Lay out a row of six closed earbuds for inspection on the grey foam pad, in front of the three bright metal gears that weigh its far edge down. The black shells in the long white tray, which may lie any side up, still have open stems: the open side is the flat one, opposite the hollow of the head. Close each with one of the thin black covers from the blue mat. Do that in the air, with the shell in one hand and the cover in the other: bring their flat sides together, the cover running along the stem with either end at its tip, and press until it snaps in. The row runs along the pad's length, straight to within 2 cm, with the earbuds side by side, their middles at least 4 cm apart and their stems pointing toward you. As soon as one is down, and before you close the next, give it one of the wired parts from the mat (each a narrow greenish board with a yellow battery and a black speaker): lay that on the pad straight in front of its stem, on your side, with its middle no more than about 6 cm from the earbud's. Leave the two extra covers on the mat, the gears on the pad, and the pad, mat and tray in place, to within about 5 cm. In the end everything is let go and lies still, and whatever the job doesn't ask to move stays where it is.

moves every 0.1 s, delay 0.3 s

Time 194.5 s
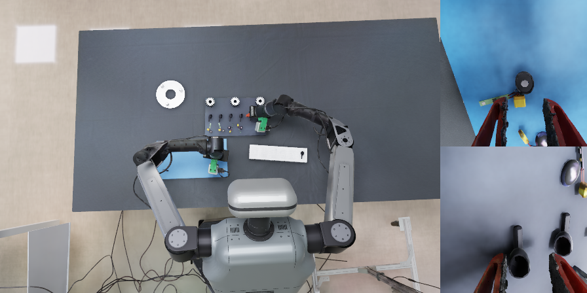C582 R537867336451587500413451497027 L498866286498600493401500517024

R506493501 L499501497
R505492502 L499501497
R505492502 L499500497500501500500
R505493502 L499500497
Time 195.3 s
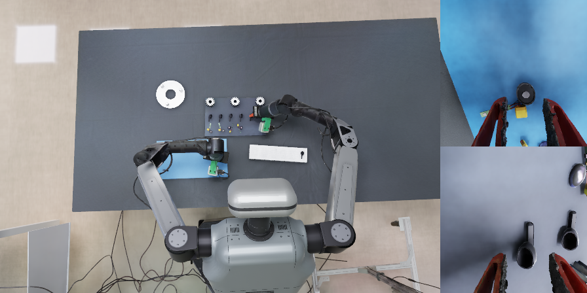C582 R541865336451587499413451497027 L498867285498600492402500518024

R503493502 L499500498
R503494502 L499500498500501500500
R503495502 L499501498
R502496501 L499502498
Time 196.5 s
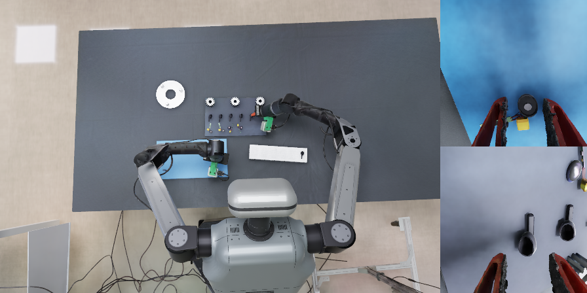C582 R543863336451587500413451497027 L498868283498600492402500519024

hold
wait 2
L499501499500500500476
L499501500500500500476
L498500500500500501488
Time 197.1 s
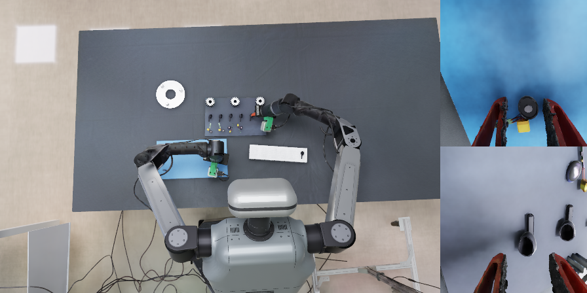C582 R543863336451587500413451497027 L498869283498600492402500520019

L498500499500500501488
L499500499499500501488
hold
hold
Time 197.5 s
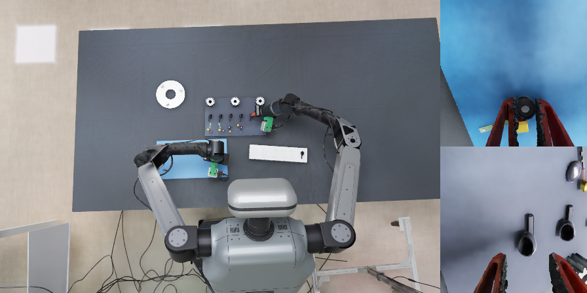C582 R543863336451587500413451497027 L498869283498600492402500520013

hold
R504498497 L501495501
R509496493 L501490501
R512496492500500498500 L504486504501499499490
R513496493 L506483508503498499490
R512496493501500497500 L509484508503494498490
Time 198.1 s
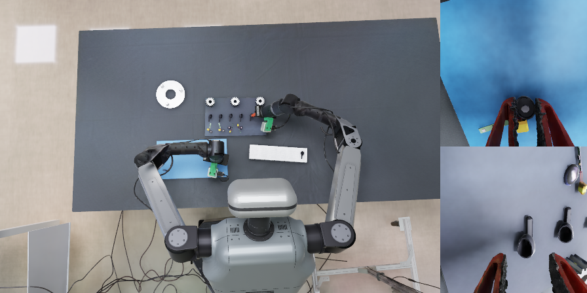C582 R544862334451587499413451497027 L498868282497599490402499520013

R512497492500500497500 L510486509503491498490
R512497491500500497500 L512488510503491498490
R512497492500501497500 L515489510503491498490
R512498492500501497500 L516491510502491498490
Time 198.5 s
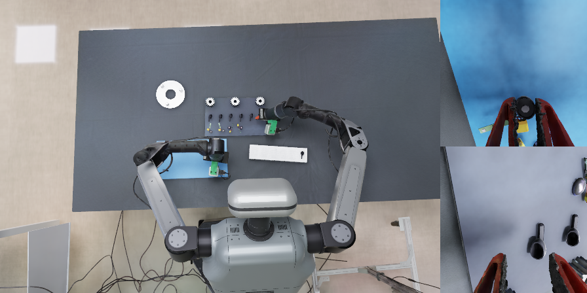C582 R548861331454589499411454497027 L498864285497600492400498509013

R512498492500500497500 L516492510502491498490
R512499491500500497500 L516494512503490498490
R512499492500501497500 L516495512503490498490
R512500492500501497500 L516495512502490498490
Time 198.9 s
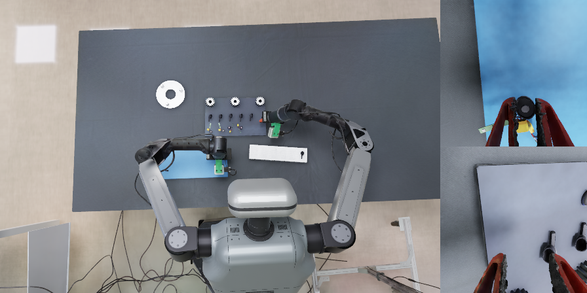C582 R553860327459591499409459499027 L503862287500600494400499492013

R512500491500500497500 L516495512503490498490
R512501491500500497500 L516496512503490497490
R512501491500500497500 L516496511502491497490
R512502491500500497500 L515496512502490498490
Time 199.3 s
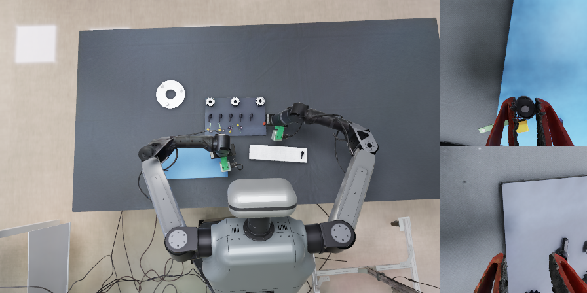C582 R557859324462593499407462499027 L506861290501600495403500477013

R512503490500501497500 L516496512503490498490
R512503490500501497500 L517496512503491497490
R512503489500500497500 L516496511502491497490
R512504489499500497500 L515496512502490498490
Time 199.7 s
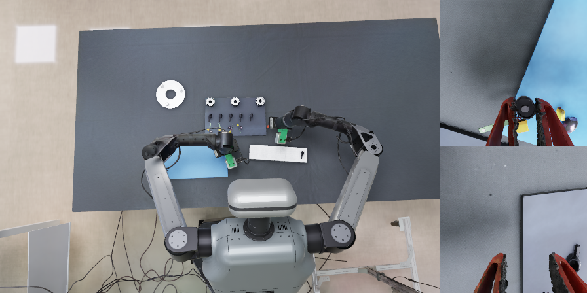C582 R562859321466594501406466500027 L511862294504600497408502462013

R512504488499501497500 L516496512502490498490
R511504489499501497500 L517495512502490497490
R511504488499500497500 L517495512502490497490
R512504489500500497500 L516496512502490497490
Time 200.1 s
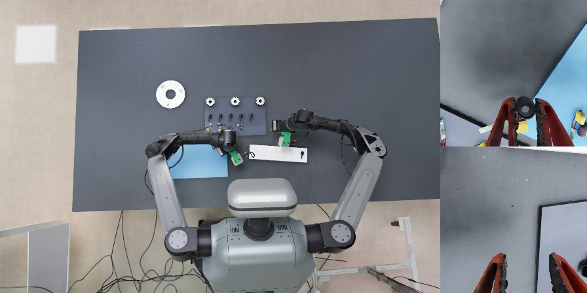C582 R567859318471596501404470501027 L515862297506600499415504448013

R512504489500501497500 L516496512502490497490
R512504489499501497500 L516495512502490497490
R512504488499500497500 L516495512502491497490
R512504488499500497500 L516495511502491497490
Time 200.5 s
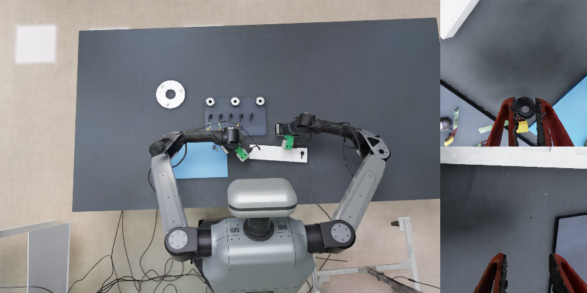C582 R572860314475597501403475501027 L520862301509600501426507433013

R512504488499501497500 L516495511502490497490
R512504489500501497500 L516495512502490497490
R511504489500500497500 L516495512502490497490
R512504488499500497500 L516495511502490497490
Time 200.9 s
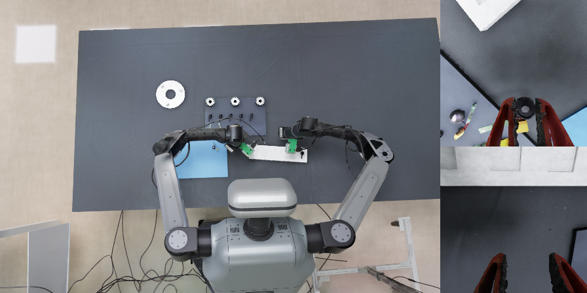C582 R576860311479598501402479502027 L523862304511599503436509423013

R512504488499501497500 L517495511502491497490
R512504489499501497500 L517495511501491497490
R511504488499500497500 L517495512501490497490
R511503489499501497500 L516495512501490497490
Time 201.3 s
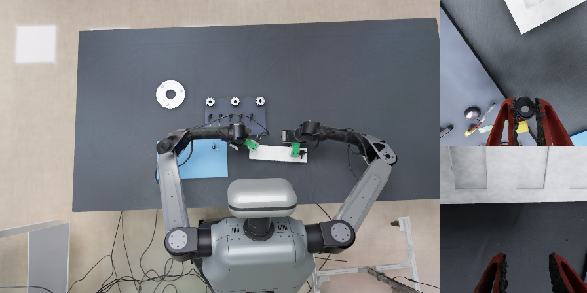C582 R580860307483599501401483503027 L528862307513599505450511414013

R512503488499501497500 L516495511501491496490
R512504489500500497500 L516496511502491496490
R512504488500500497500 L516496511502490497490
R511504488499501497500 L516497510501490497490
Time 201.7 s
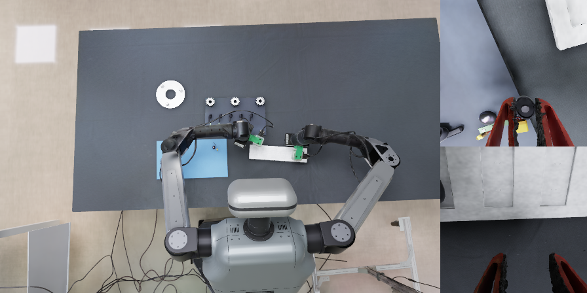C582 R585861303488599501401488504027 L532862311515599507466512407013

R510503489 L516498509501492496490
R507503492499500498500 L512498507501495497490
R507503493 L509497505501497498490
R506503493500500498500 L508497504501498498490
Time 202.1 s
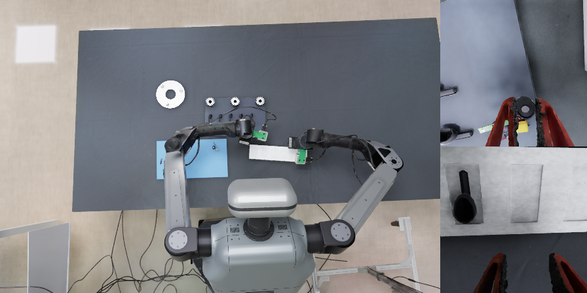C582 R589861300491600501401491504027 L536863314517598510479513403013

R508503492 L508497503501498498490
R505503493 L506497503
R505503494499501499500 L507498503501499499490
R505503494 L507498503501498499490
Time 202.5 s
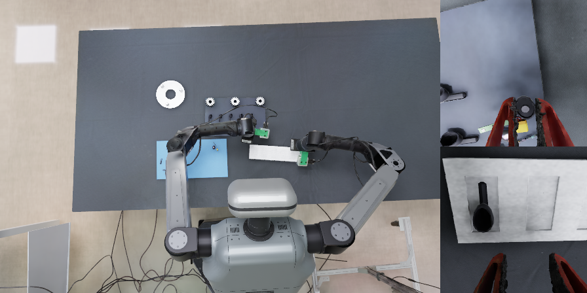C582 R591862298493600502400493504027 L537863316518598511484514402013

R503503495499500499500 L507498502
R503503495 L507499501500499498490
R502502496500500499500 L507499502500498498490
R503502495 L507499502501498498490
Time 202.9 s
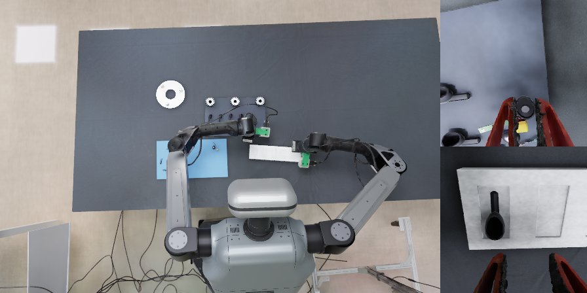C582 R593862296495600501400495505027 L538863316517598511487514402013

R503503495 L508499502501498498490
R504503495499500499500 L507500502500498498490
R504503495 L507500502500498498490
R503502495499500499500 L507500502501498498490
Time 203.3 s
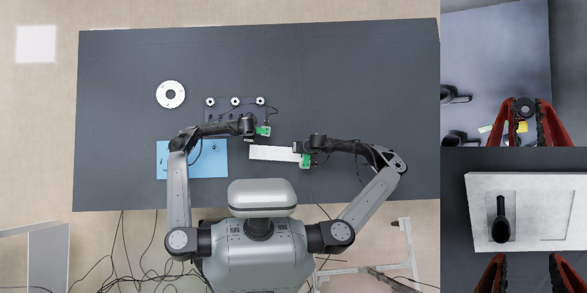C582 R594862295496600502400496505027 L539864317518598512491514401013

R503502495 L507500502501498498490
R501502497 L506499501
R502503497500500499500 L506499501500499499490
R503503496 L507499502500498498490
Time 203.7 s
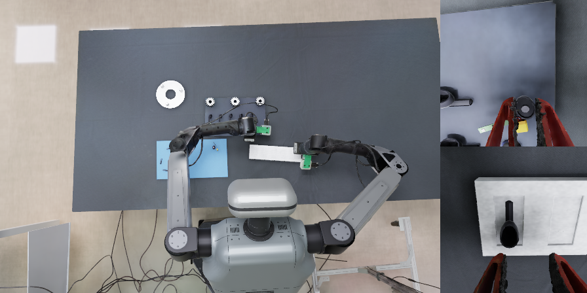C582 R595862295497600501400497505027 L540865318519597512494513401013

R502503495 L507499501
R502502496 L506499501
R502502496499500499500 L506500501
R502502496 L506499501
